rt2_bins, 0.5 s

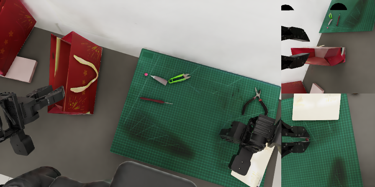R 302 -258 51, 0 1 -100, 17 99 1, 11. L 253 348 236, 63 -17 -76, -15 93 -33, 40. Camera 154 35 1016, 21 7 -98, 30 -95 0

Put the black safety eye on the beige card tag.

0 117 89 128 127 128 125 254 128 128 128 128 128 128 159
